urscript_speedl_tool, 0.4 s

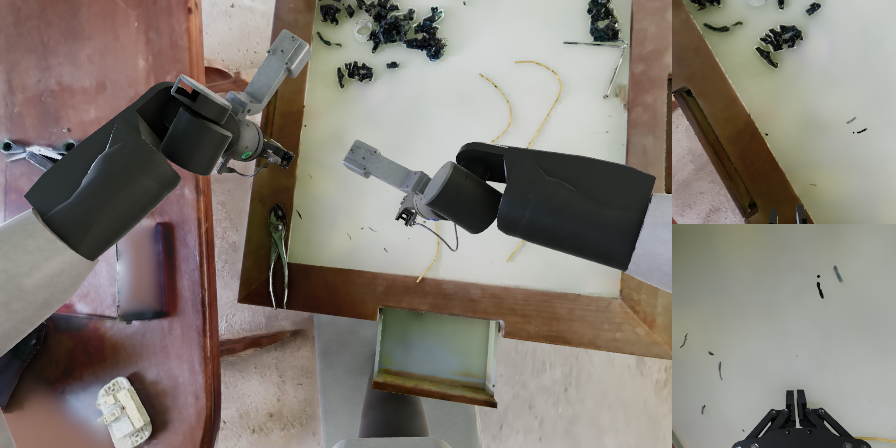R 30 695 116, -19 97 13, 55 -1 83, 2. L -190 616 198, 7 98 17, 82 5 -58, 20. Camera 723, -15 98 11, 99 15 0

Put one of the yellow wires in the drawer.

speedl(in_tool([-0.026, 0.020, -0.068, -0.16, -0.10, 0.64]), a=5) # right
rq_move(185) # right
speedl(in_tool([0.000, 0.000, 0.000, 0.00, 0.00, 0.00]), a=5) # left
rq_move(187) # left
